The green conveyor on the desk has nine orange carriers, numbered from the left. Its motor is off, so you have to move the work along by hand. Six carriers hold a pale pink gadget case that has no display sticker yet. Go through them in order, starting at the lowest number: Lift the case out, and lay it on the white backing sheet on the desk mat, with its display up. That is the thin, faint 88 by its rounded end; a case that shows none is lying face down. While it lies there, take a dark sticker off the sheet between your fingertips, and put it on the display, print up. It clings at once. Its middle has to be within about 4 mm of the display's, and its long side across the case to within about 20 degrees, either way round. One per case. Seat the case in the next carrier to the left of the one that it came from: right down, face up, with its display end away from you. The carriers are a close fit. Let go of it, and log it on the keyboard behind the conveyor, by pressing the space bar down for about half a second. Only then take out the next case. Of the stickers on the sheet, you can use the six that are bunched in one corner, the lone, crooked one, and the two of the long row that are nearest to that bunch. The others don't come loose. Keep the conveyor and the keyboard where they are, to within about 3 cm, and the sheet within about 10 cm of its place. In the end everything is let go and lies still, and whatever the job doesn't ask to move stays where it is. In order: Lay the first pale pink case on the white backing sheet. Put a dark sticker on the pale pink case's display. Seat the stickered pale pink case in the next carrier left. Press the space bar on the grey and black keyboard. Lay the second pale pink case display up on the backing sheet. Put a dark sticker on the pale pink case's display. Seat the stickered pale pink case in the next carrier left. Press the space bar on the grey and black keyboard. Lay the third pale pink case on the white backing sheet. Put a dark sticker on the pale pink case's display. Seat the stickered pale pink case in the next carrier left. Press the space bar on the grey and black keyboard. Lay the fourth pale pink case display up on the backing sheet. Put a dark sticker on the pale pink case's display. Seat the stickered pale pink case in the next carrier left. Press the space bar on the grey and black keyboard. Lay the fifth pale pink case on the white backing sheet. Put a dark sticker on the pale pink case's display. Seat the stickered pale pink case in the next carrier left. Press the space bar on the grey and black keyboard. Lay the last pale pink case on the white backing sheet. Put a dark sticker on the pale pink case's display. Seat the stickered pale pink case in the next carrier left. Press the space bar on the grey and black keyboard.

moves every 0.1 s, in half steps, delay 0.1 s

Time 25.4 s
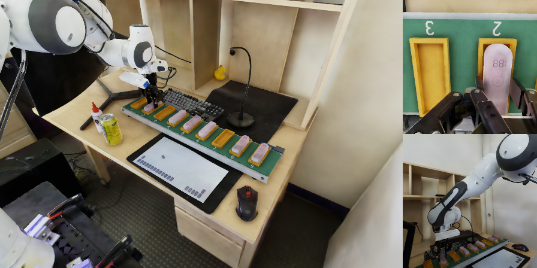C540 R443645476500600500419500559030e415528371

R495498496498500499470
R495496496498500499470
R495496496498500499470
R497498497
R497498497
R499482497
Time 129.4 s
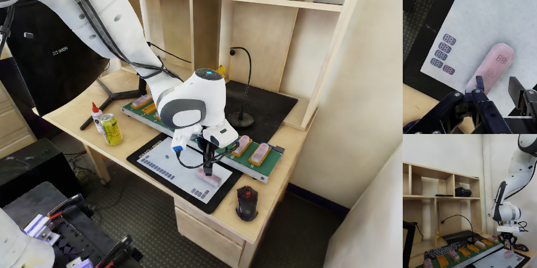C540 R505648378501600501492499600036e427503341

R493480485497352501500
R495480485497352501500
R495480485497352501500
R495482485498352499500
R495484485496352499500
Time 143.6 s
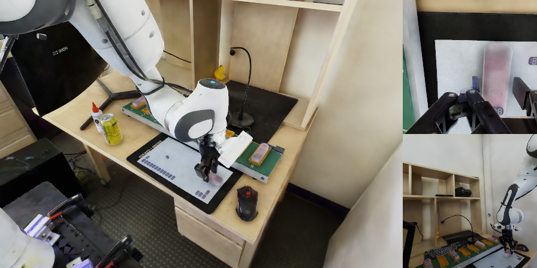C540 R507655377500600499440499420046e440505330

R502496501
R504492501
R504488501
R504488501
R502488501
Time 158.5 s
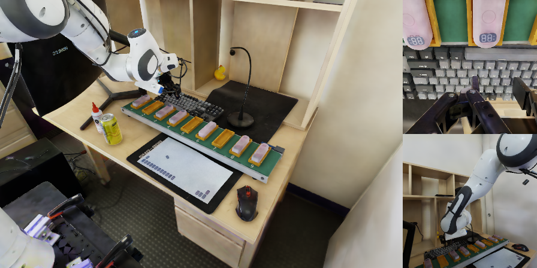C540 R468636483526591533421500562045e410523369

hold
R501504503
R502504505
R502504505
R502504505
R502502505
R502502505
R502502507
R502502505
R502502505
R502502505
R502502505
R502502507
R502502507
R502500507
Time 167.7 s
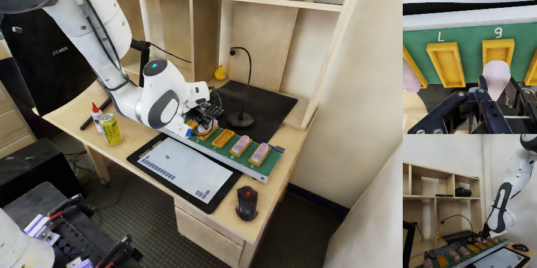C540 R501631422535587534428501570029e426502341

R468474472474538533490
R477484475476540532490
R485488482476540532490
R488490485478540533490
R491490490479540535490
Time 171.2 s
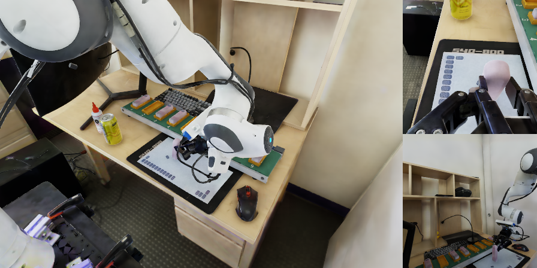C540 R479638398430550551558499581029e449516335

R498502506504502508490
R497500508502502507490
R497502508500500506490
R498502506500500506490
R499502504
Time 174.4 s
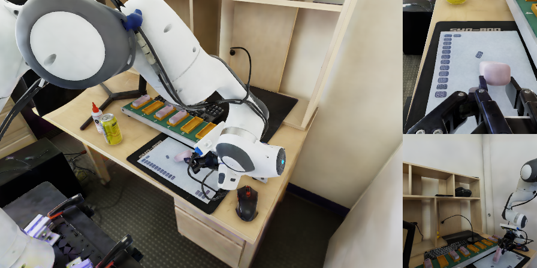C540 R489647391432552552562501579029e456524333

R522572480485494478490
R519568481486492478490
R515560482488492481490
R508548484490492482490
R503538486489492483490
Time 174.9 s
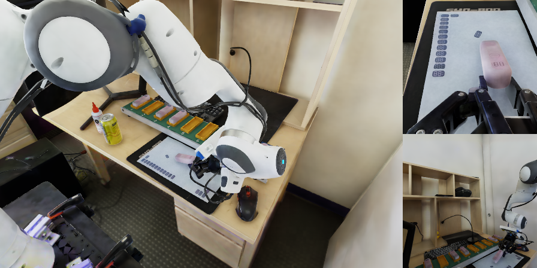C540 R491653390435557551562501578029e456526335

R498526489491492484490
R493518491492492487490
R493516489492492487490
R494516487492494487490
R497516484491494488490
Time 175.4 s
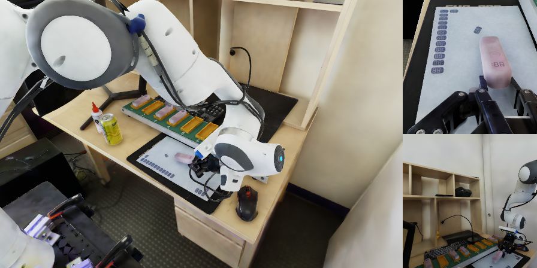C540 R491653392436559549561500579029e455526336

R498516482493494489490
R498516480493496489490
R498516480493496489490
R498516480493496489490
R496512482494496492490
R495506485498496495490
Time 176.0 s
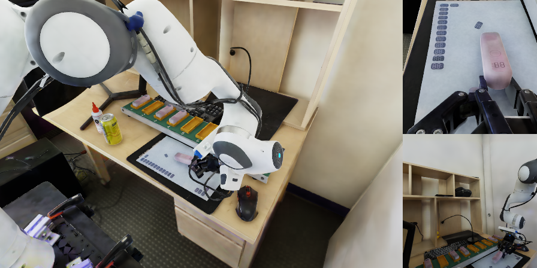C540 R491655391437563547560500580029e454525336

R493502489
R496498494
hold
hold
R501498504
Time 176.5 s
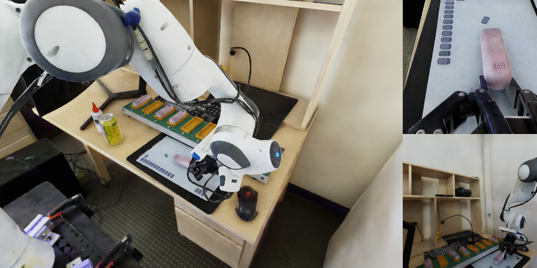C540 R490656389438564545559500581029e454524337

R501498504
R501498504
R501498504
R501498504
R501498504
R501498504
R501498504
R501498504
R501498504
R501498504
R501498504
R501496504500502500514
R501496503500502500507
R501494503500502500507
R501494503
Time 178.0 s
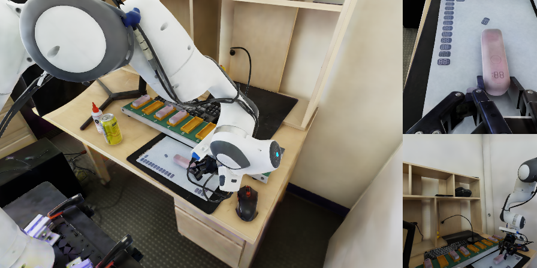C540 R490656389438564545559500581035e453524337

R504478501496502494500
R504462501491502488500
R504448499481502476500
R499438496472502465500
R483444488466500456500
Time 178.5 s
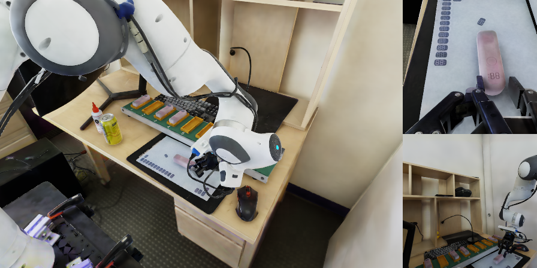C540 R492652390443570542559499581035e449519337

R468452482465500454500
R450472472463500453500
R442488461465502454500
R437496455465502454500
R437498450466500456500
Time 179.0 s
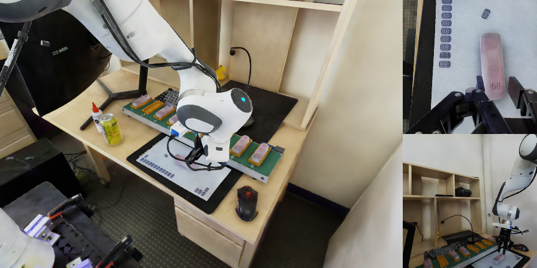C540 R487649389466591524558500582035e433505339

R453494458475502468500
R460490463481502470500
R470490464482502473500
R475490464482502473500
R478490471486502478500
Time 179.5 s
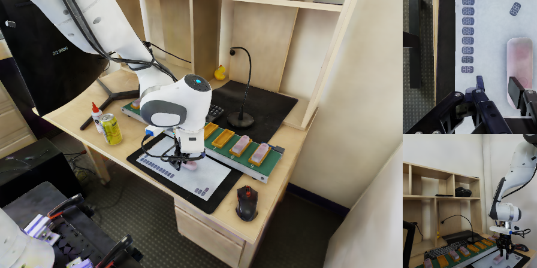C540 R480650385484598510557501582035e422499340

R478490478490502480500
R482490479490502482500
R485490478490502482500
R484490480490502482500
R483490481491502482500
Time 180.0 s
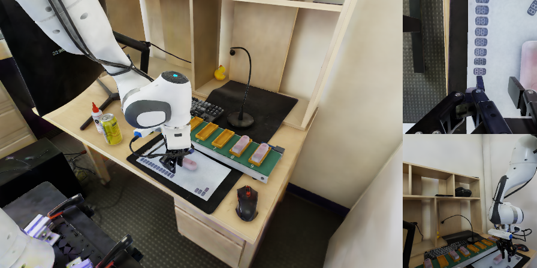C540 R476651383495600502556501583035e417497340

R488490485496502488500
R494488487498502493500
R500488487
R504486489
R503486491
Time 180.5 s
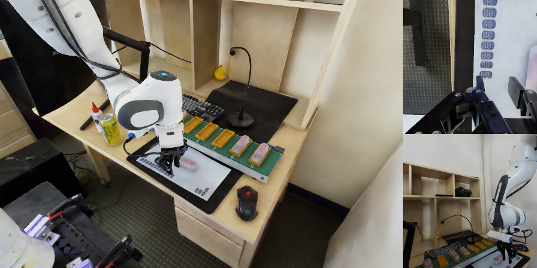C540 R475651382498600500557501582035e414497341

R501488492
R498488493
R498492495
R499496497
hold
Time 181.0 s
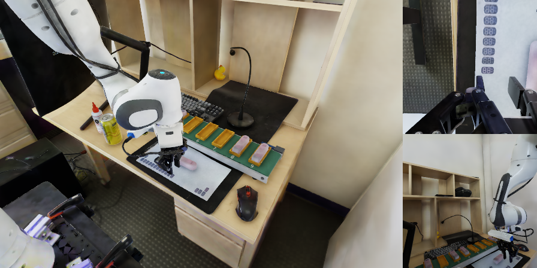C540 R475649381500600500557500582035e414496340

hold
hold
hold
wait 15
R499514502
R498524499
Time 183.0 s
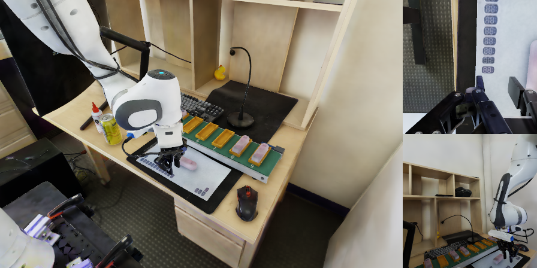C540 R475649380500600500557500582035e414496340

R498530499
R497534501
R497530503
R498528506
R498524506
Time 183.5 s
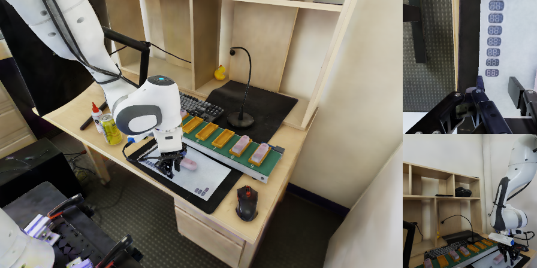C540 R475654380501600498557501582035e415498343

R498518506
R498510506
R498506506
R498502506
R498502506
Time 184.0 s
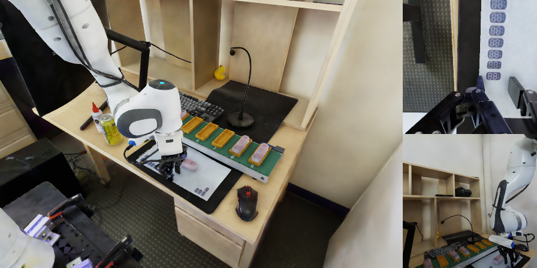C540 R475656379501600498557501582035e416500345

R498500506
R496500505
R499504504
R497506501
R500508500
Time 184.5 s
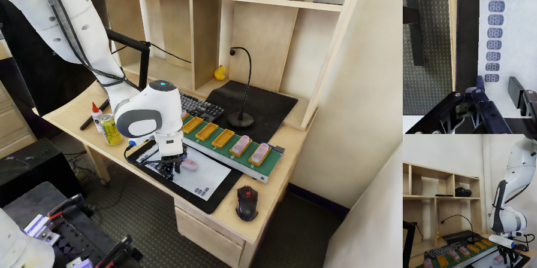C540 R475657380500600500557500582035e417500345

R500510500
R500508500
R500506500
R500506500
R500506500
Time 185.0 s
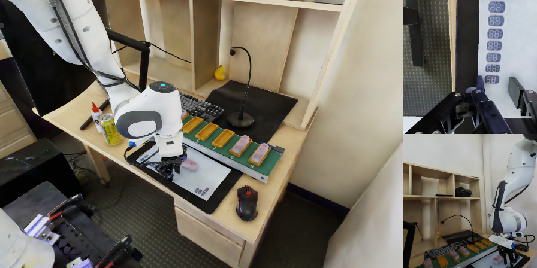C540 R475658380500600500557500582035e417500345

R500506500
R500504500
R500504500
R500504500
R500504500498502499464
R500504500498502499464
R499504497498502499467
R496506494497502501477
R494506494497502501484
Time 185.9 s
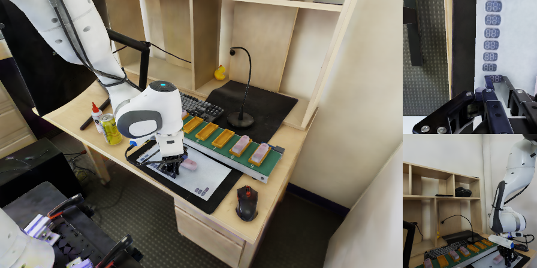C540 R475657381500600501557499582016e417500345

R494506494497502501484
R494506494497502501484
R494506494
R494506494
R494506494
R494506494
R493490491
R491474490
R493450491
R492426493
R498420499
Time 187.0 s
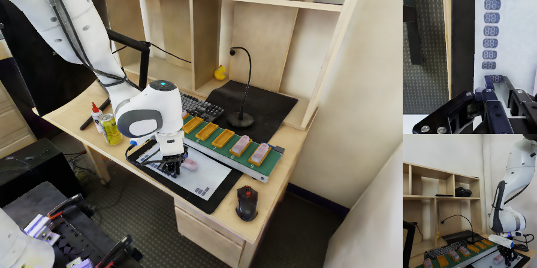C540 R477655381502600500557499582016e416499344

R504424506
R523442514
R537462521
R536474519
R539484516
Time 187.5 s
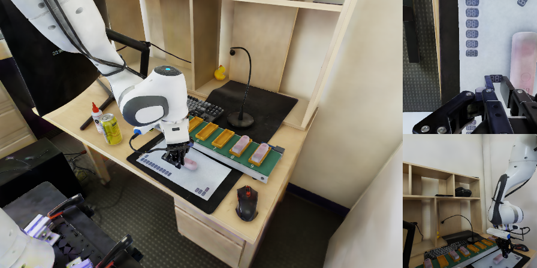C540 R482647385501600502558498582016e415497342

R538492511
R537494511
R531494509
R525494509
R519494507
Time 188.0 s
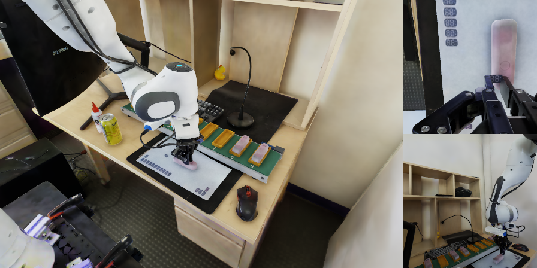C540 R488647388502600501559498581016e417500344

R514496507
R513496507
R513498507
R511496506
R506494502
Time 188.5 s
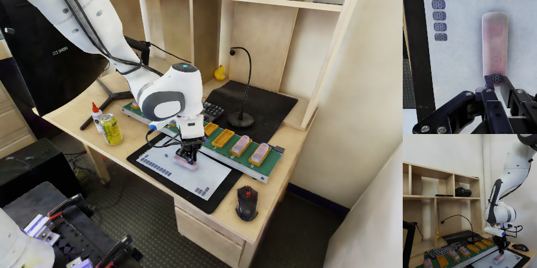C540 R491649390502600500558499581016e419502347

R502490501
R498488499
R496486501
R496486501
R496486501
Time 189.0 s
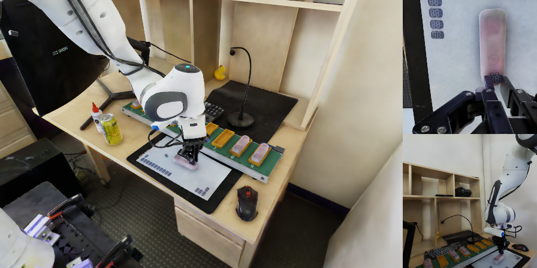C540 R492649390501600499558500581016e419503347

R496488499
R497490497
R497492497
R497494497
R497496497
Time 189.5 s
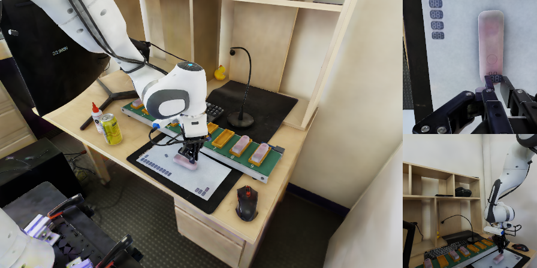C540 R492648390499600500558500581016e419502347

R497498497
R496500494
R496500494
R496502494
R498500495
hold
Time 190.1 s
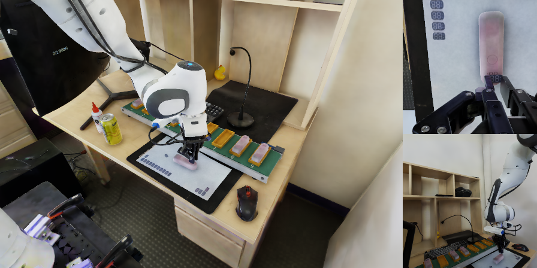C540 R492648390499600500558501581016e419502346

hold
hold
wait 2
R502508501
R503514499
R504518499
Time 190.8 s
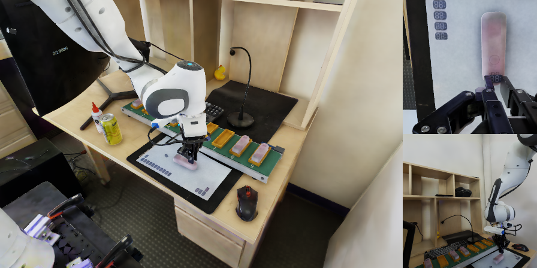C540 R491648389499600499558501582016e419502346

R506516502
R507516505
R507514505
R507514505
R507514505
R509514505
R509514505
R507512505
